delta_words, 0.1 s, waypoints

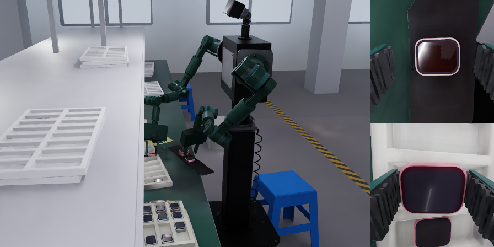R -192 853 1853, -11 92 -37, -94 -22 -27, 50. L 29 860 1877, -18 94 29, 85 1 52, 63. Camera 920, 0 34 94, 100 0 0

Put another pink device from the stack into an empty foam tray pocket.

R near 2 tipaway 1 close 12 L left 1 down 4 away 2 tipaway 0 open 1
